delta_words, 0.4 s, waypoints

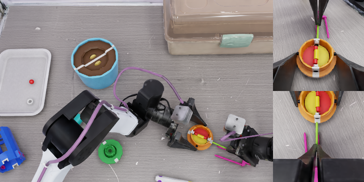R 234 821 201, -65 69 33, 44 -1 90, 3. L 150 833 243, 90 10 -42, -42 0 -91, 76. Camera 856, -3 90 42, 100 4 0

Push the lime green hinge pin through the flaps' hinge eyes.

R left 4 up 5 away 4 tipaway 1 tipright 1 close 3 L close 12
